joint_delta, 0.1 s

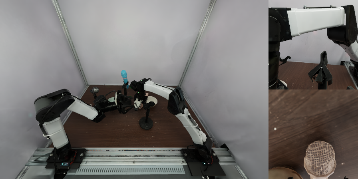R joints 45 142 134 -75 10 -108, 376 -59 74, 21 -5 -98, 45 89 5, 58. L joints -47 101 36 78 36 -9, 229 18 240, 12 -97 19, -99 -12 2, 73. Camera -187 11 670, 79 -2 -62, -1 -100 2

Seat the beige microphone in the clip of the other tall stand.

R498496493509498498501 L500500500500500500501
